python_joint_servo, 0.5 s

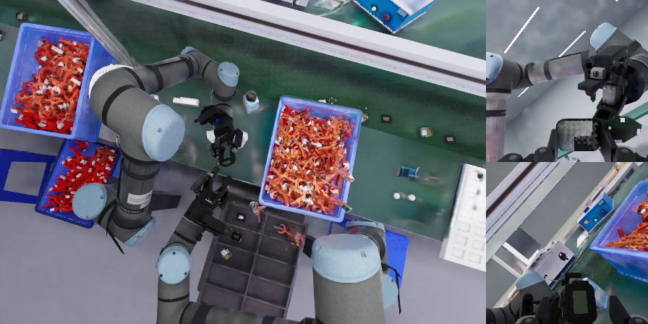R joints 17 -121 -82 -143 30 216, 206 85 253, 97 -21 -12, -23 -64 -73, 60. L joints -107 -135 -87 -167 52 231, 255 88 229, -84 -38 38, -54 69 -49, 43. Camera 149 1 1008, 15 4 -99, 29 -96 0
right.servo_j([0.305, -2.120, -1.437, -2.495, 0.528, 3.768])
right.gripper.move(0.060)
left.servo_j([-1.863, -2.358, -1.524, -2.907, 0.914, 4.024])
left.gripper.move(0.043)

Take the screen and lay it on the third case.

left.servo_j([-1.873, -2.346, -1.539, -2.916, 0.916, 3.986])
left.gripper.move(0.004)
